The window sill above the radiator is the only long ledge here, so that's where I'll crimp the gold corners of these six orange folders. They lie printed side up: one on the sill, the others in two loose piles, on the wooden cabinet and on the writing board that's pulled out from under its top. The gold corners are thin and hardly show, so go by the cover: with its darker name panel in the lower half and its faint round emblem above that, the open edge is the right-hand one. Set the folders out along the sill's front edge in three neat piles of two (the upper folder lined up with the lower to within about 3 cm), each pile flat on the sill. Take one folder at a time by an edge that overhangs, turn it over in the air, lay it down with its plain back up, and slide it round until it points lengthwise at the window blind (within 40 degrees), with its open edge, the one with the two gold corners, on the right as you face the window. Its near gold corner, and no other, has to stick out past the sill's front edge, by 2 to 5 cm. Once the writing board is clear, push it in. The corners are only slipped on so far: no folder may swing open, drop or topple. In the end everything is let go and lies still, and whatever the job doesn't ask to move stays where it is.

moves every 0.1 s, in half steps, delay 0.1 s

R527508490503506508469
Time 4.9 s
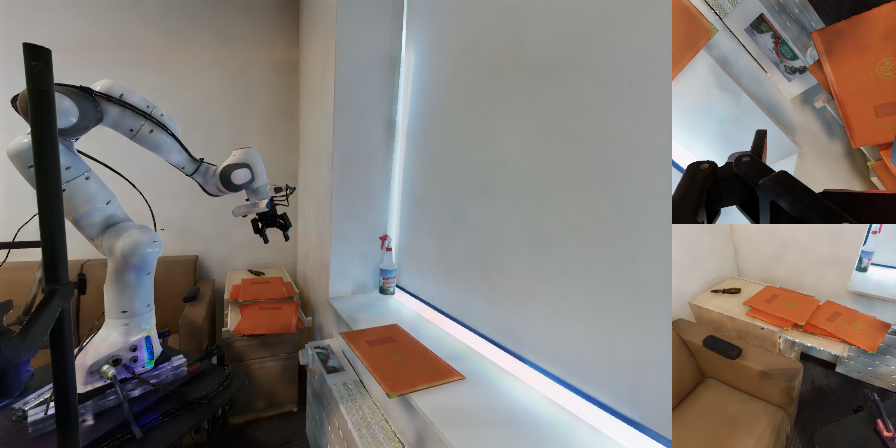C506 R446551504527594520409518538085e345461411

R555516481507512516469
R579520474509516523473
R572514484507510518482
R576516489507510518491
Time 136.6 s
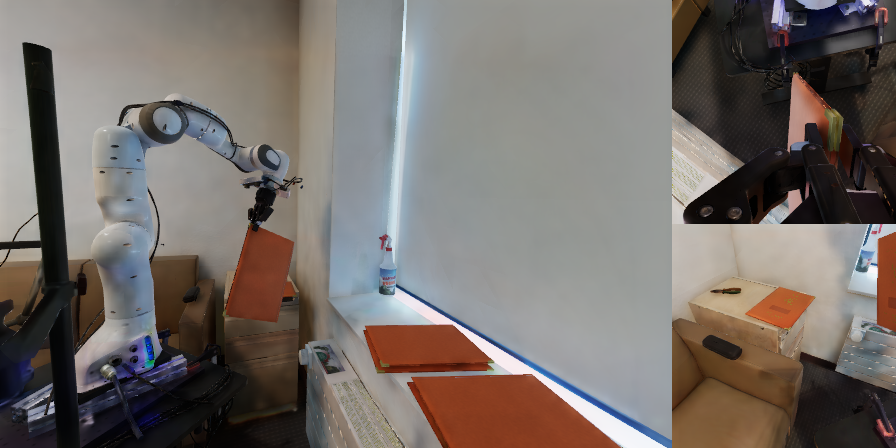C506 R420539514482585451421518559016e367459453

R538514496473474465490
R544520501474472463490
R551526508479472462490
R555532513480472460490
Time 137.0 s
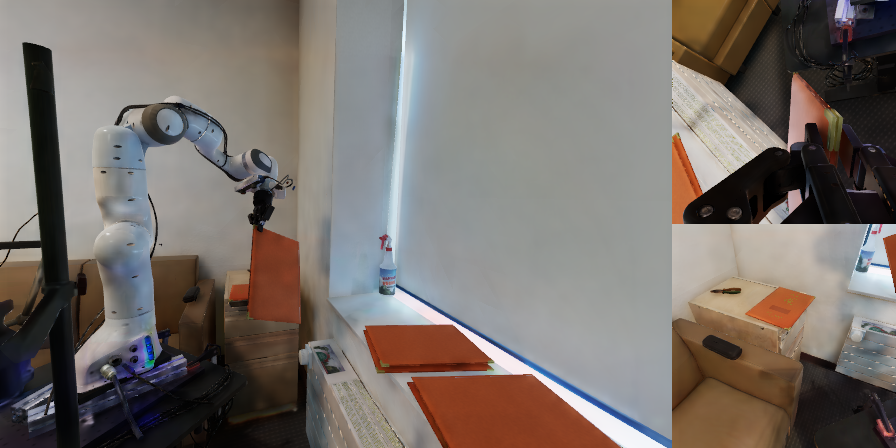C506 R426541511504579439421540547016e366459454

R562536514483472460490
R567540515483472460490
R572546518484472459490
R576552520486472458490
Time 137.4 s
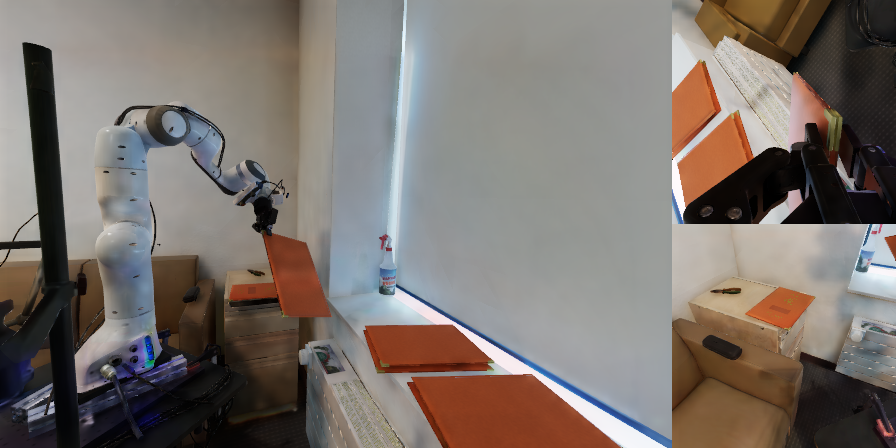C506 R437546510532567433430565531016e367459456

R576558522487470459490
R576562522490470462490
R557552523491476472490
R555552521493478476490
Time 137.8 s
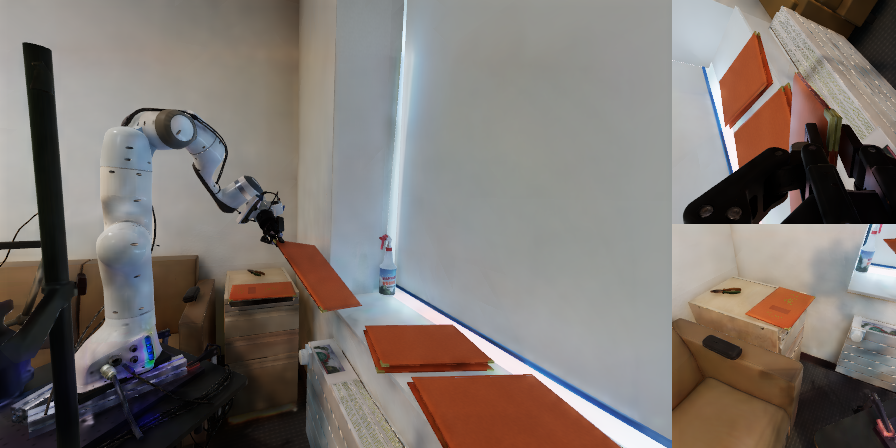C506 R448553510552554434442579519016e370460458

R559554520493478476490
R561554521494478475490
R565564517494478477490
R567570515494476477490
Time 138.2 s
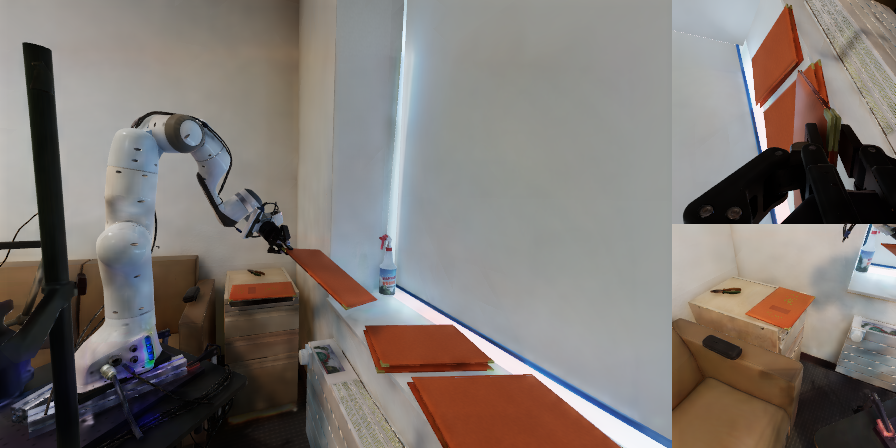C506 R457559510566543439453588511016e375462461

R569572515494476477490e552530544
R550556515496482484490e540526537
R548556517496482484490
R554556520496480482490
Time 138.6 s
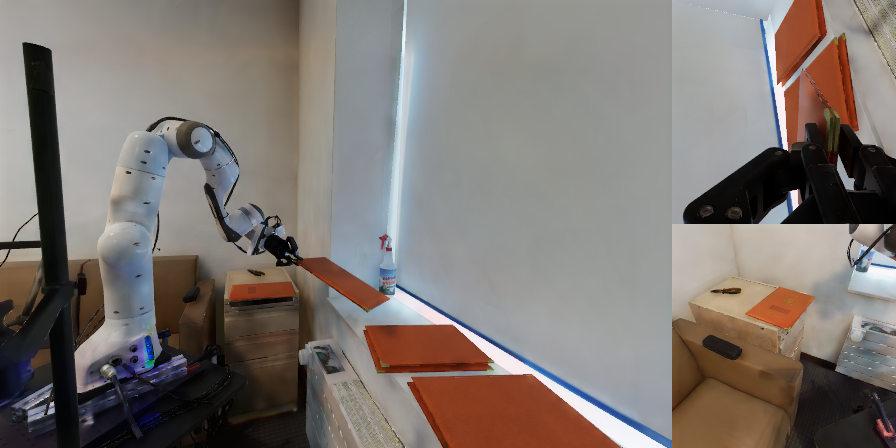C506 R467569509577534445463593505016e381465465

R564562518496478479490
R552556515496484484490
R552564515496482484490
R555566518497480483490
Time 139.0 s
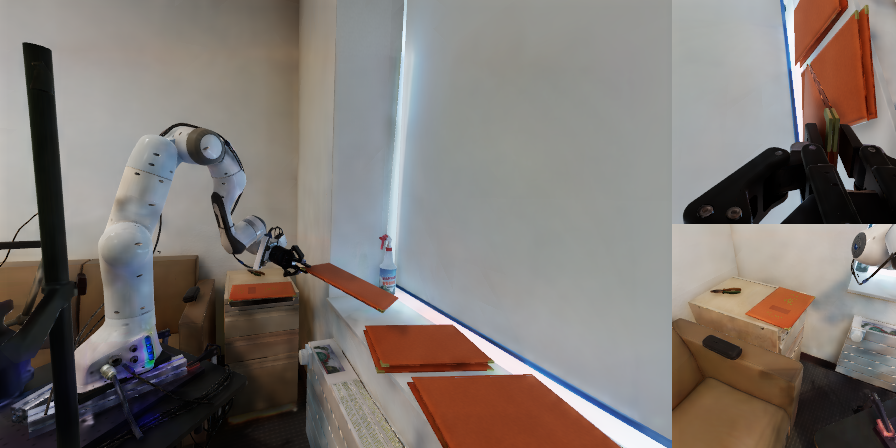C506 R475576508585525453472596501016e388469468

R564570518497478480490
R551560517497482483490
R551564517499482484490
R554564523497480483490
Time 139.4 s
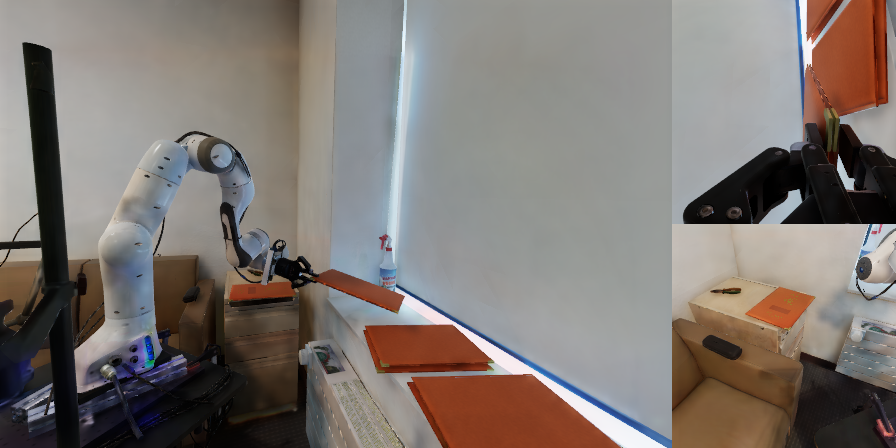C506 R483585508591518462480598498016e395475472

R561568524497478480490
R551558523497482483490
R551564525500482483490
R554570531500478483490
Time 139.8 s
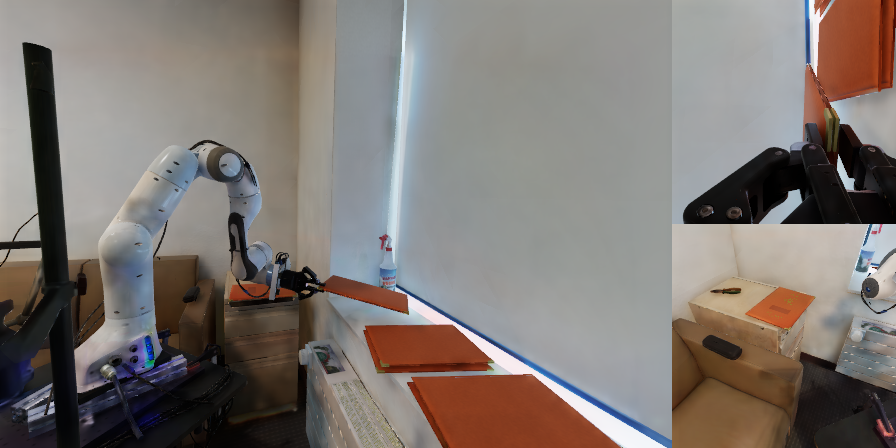C506 R491594508596512473487599497016e401481475

R557574534501476482490e545584551
R548566528500482483490e537578548
R542562528500484486490
R535554532499484487490
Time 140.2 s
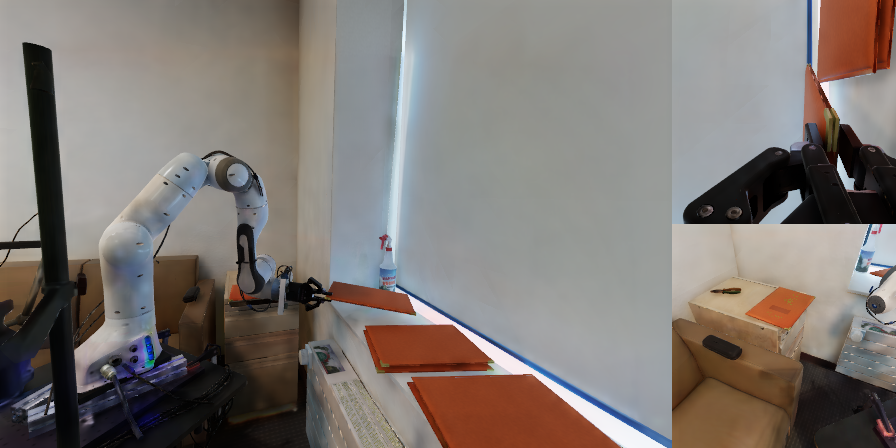C506 R497603509598507484493600498016e407489478

R533548532500484489490
R528542528500488489490
R524536524500490489490
R520532523499492490490
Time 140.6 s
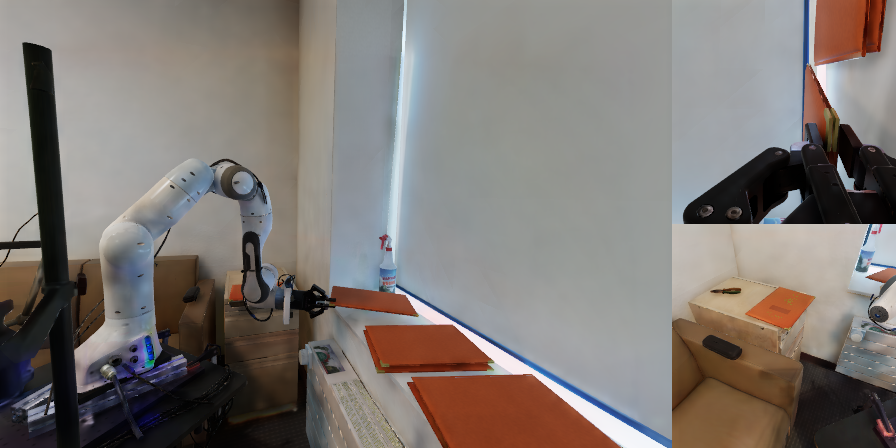C506 R501609511600505492495600499016e410494481

R518528521499492490490
R517526523499492490490
R517524520499494490490
R517524520499494490490
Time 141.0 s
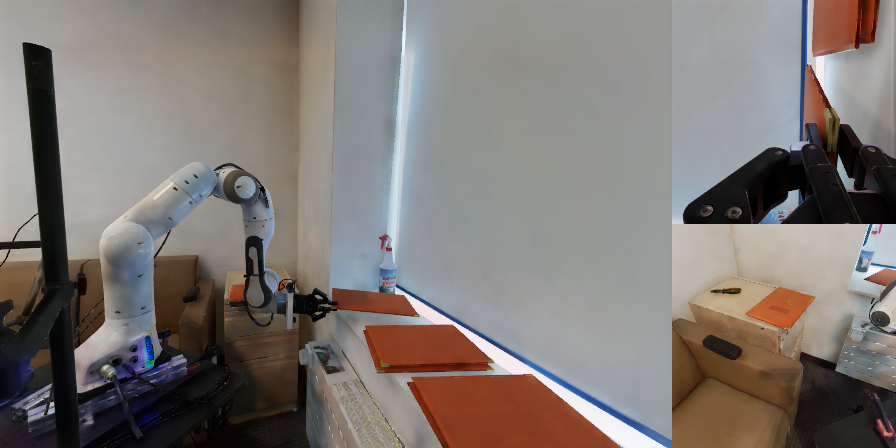C506 R503612512600504496496600499016e412498482

R513522518499496490490
R511516517499496493490
R509512517499498493490
R507508516499498493490
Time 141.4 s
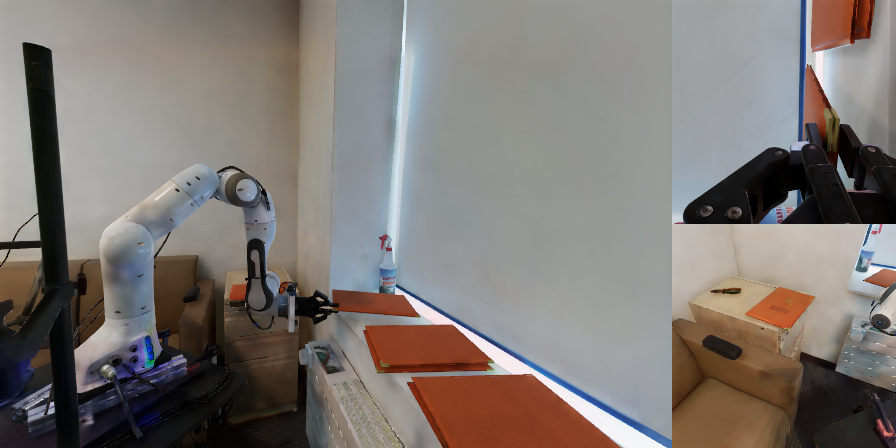C506 R504614512600503498497600500016e413500482

R507508516499498493490
R506508514497498494490
R504510513497500494490
R503508508
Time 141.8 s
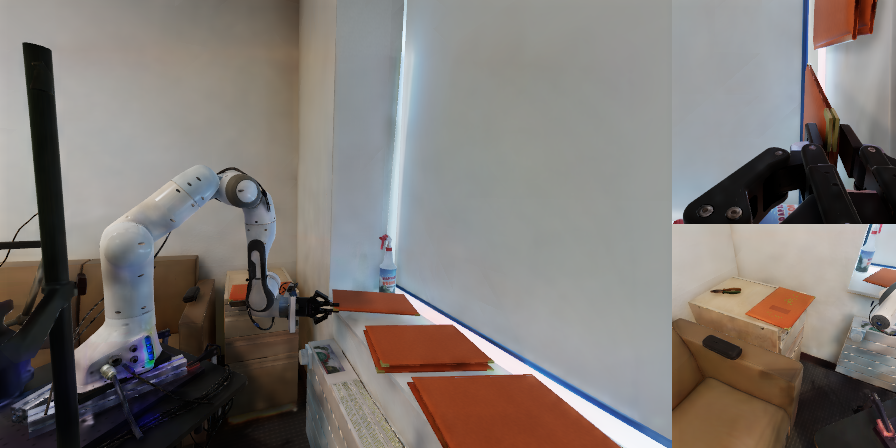C506 R505615514600501499499600499016e413501483

R503506503
hold
R501498496
R501496496
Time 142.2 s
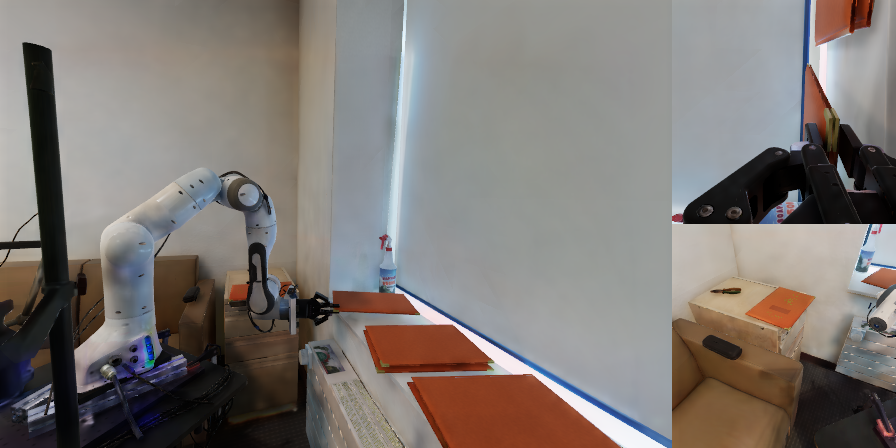C506 R505616515600500499500600499016e414503485

R500494497
R497496497
R497496497
R497496497
R497496497
R497496497
R497496497
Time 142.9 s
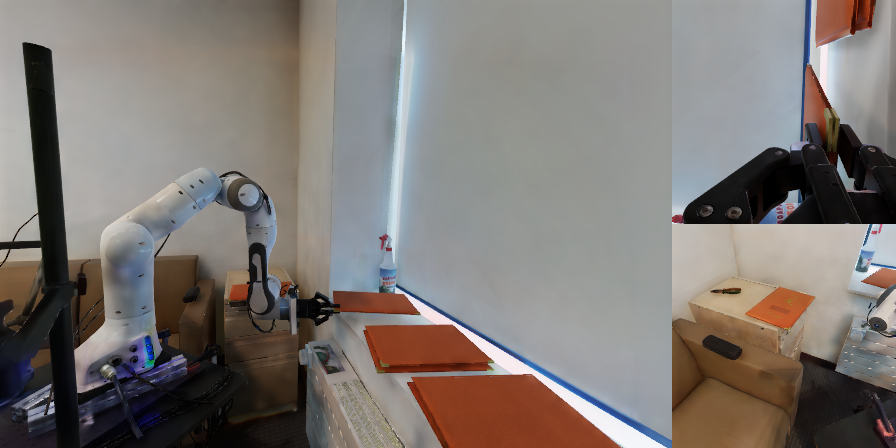C506 R505616515600499499501600499016e414504485

R499496499
R497496500
R497498500
R496500499
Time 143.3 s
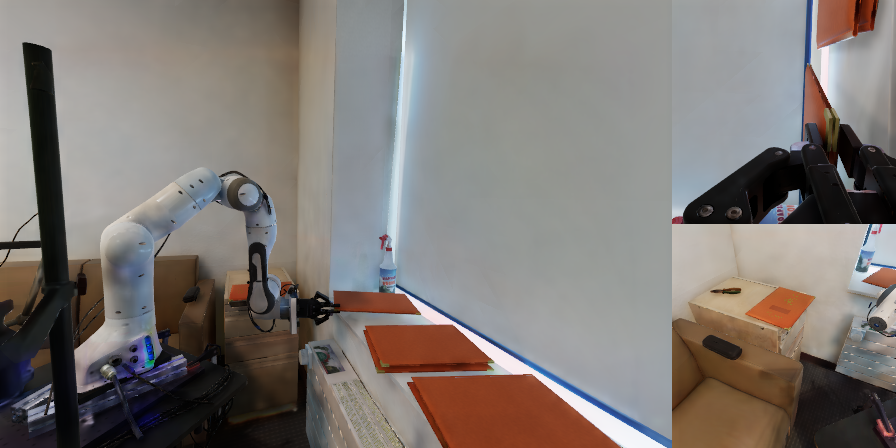C506 R505615514600499498501600499016e414503485

R496502499
R496502499
hold
hold
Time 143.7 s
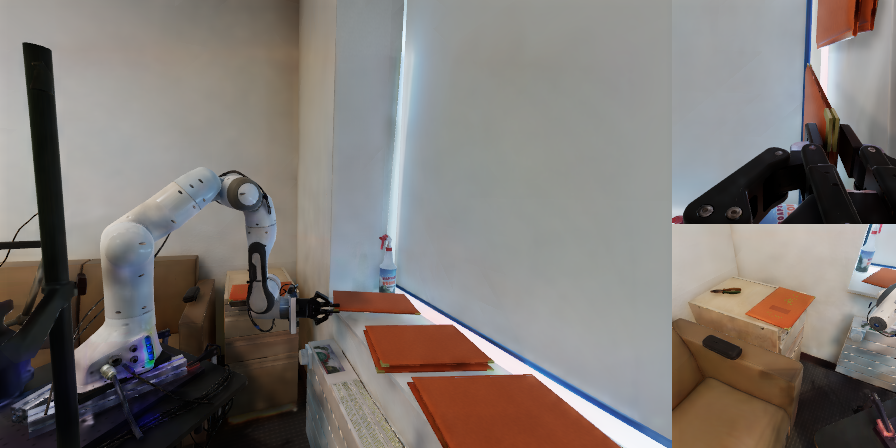C506 R505615514600499498501600498016e414503484

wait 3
R511520500503494497490
R518536499506490494490
R520538500506488494490
R524546501506490494490
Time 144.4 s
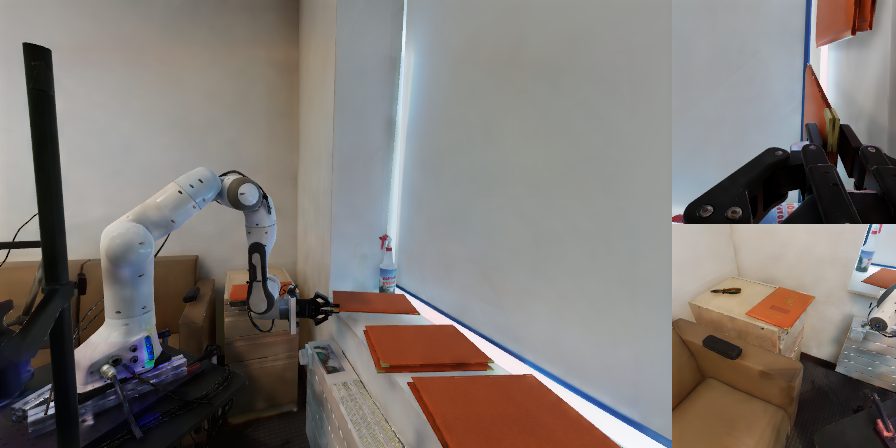C506 R505616514600499500501600499016e414504485

R527548504504492493490
R525538508504494493490
R525538511503494494490
R524534513501496496490
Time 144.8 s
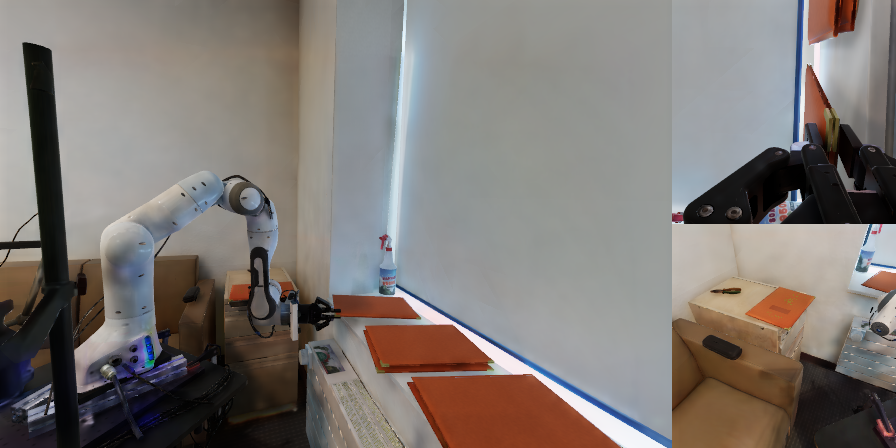C506 R506621513600500501500600499016e415507485

R524534513
R524534513501496499490
R524534513
R524536513500496500490
